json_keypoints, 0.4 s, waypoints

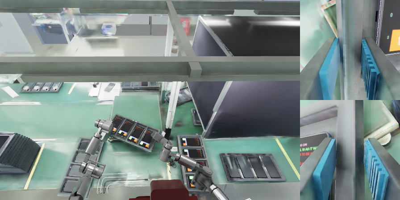R 586 -33 137, 67 13 -73, -37 -80 -48, 24. L 604 333 136, 29 -8 -95, 86 -41 30, 18. Camera -55 68 1220, 69 -4 -72, -3 -100 2
{"right": {"points": [505.6, -48.5, 225.4, 594.0, -15.3, 148.0, 577.5, -50.6, 126.8]}, "left": {"points": [568.5, 342.3, 250.0, 620.4, 325.4, 141.5, 587.3, 341.2, 130.0]}}

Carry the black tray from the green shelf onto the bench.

{"right": {"points": [504.1, -50.6, 229.1, 587.9, -26.3, 146.1, 580.6, -42.2, 136.5]}, "left": {"points": [562.3, 341.0, 253.7, 607.3, 329.0, 142.6, 590.1, 337.0, 136.6]}}
